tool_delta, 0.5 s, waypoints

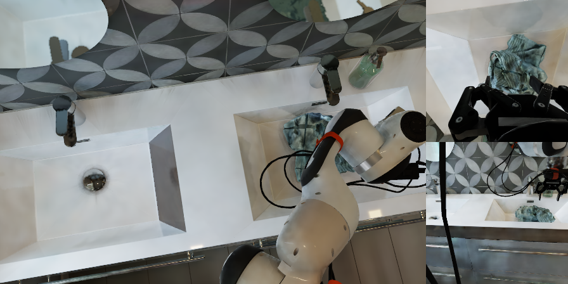R 424 1198 286, 0 100 8, -100 0 -5, 88. Camera 1375, 0 97 25, 100 0 0

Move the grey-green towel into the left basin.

R511507576502490502442
